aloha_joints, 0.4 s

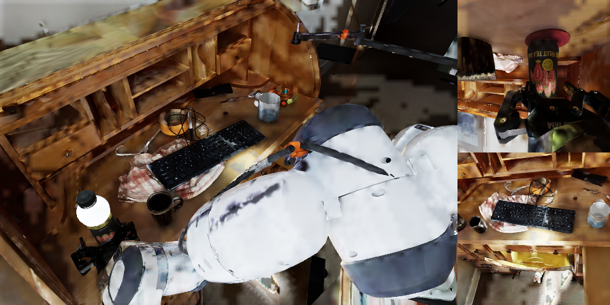R joints 53 54 -29 -95 -84 132 144, 731 200 98, 79 -56 -26, 58 81 0, 88. Camera 297 453 750, 22 -68 -70, -95 -32 0
[0.932, 0.946, -0.508, -1.650, -1.467, 2.297, 2.509, 1.00]

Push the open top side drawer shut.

[1.035, 0.829, -0.483, -1.785, -1.436, 2.202, 2.505, 1.00]
